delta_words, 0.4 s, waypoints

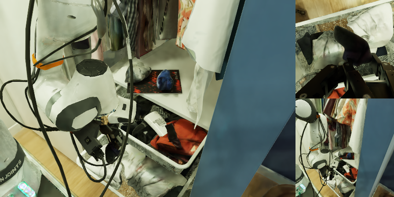R -111 690 486, 6 99 9, -64 -4 77, 35. Camera 653, 0 70 71, 100 0 0

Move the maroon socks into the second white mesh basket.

R right 40 down 165 near 8 tipaway 3 cw 12 close 35
